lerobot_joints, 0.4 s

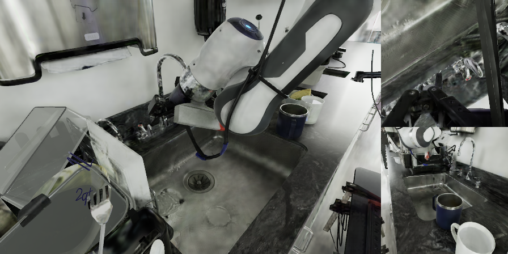R joints 33 23 -21 -125 1 186 51, 700 155 127, 64 7 -76, 43 79 44, 72. Camera 310 518 441, 53 -66 -53, -80 -60 -4
{"j1.pos": 33.5, "j2.pos": 22.8, "j3.pos": -20.8, "j4.pos": -124.6, "j5.pos": 0.7, "j6.pos": 186.1, "j7.pos": 51.0, "grip.pos": 81}

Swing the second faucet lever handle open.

{"j1.pos": 41.3, "j2.pos": 10.2, "j3.pos": -26.1, "j4.pos": -120.5, "j5.pos": -27.4, "j6.pos": 151.7, "j7.pos": 70.2, "grip.pos": 100}
